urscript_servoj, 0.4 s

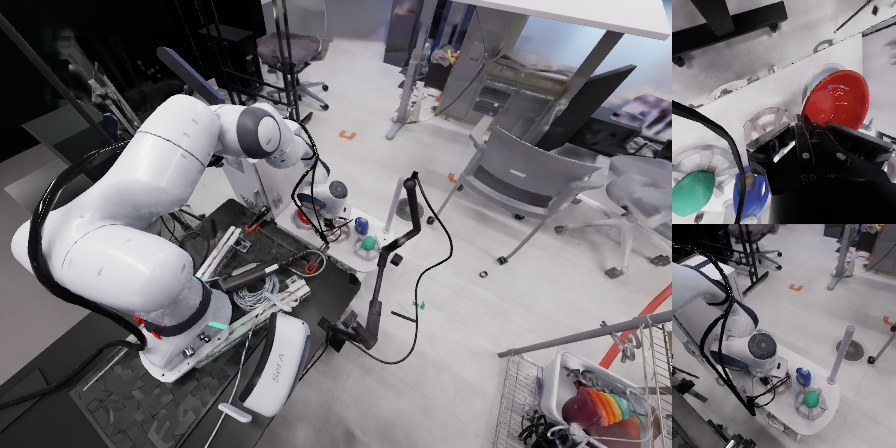R joints 19 75 -13 -91 83 151 -45, 564 69 80, 8 31 -95, 30 90 32, 7. Camera 73 -372 1035, 45 33 -83, 60 -80 1
servoj([0.3362, 1.3097, -0.2355, -1.5920, 1.4537, 2.6310, -0.7833])
rq_move(234)

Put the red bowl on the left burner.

servoj([0.2742, 1.2802, -0.2960, -1.6216, 1.4221, 2.5525, -0.8206])
rq_move(255)
